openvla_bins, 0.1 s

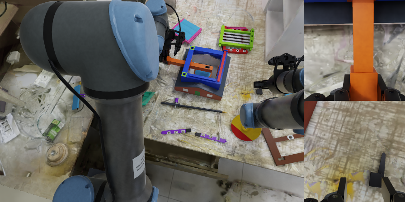R 464 -66 839, 5 -3 100, 100 -4 -5, 41. L 70 -200 958, 19 40 89, -32 89 -33, 29. Camera 885, -13 -40 -91

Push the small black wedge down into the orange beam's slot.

129 130 129 128 128 130 119 129 128 128 128 128 128 0
